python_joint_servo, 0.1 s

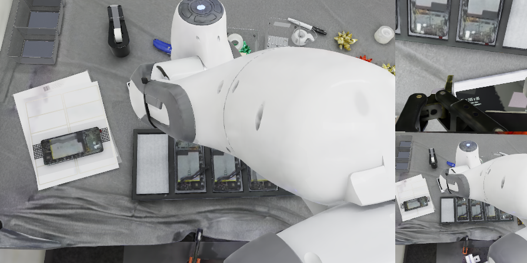R joints 25 11 -8 -134 3 146 6, 496 152 163, 0 1 -100, -12 99 1, 87. Camera 154 182 899, 35 -7 -93, -1 -100 7
arm.servo_j([0.442, 0.199, -0.145, -2.339, 0.061, 2.544, 0.106])
arm.gripper.move(0.087)

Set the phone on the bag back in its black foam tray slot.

arm.servo_j([0.516, 0.263, -0.143, -2.303, 0.056, 2.570, 0.367])
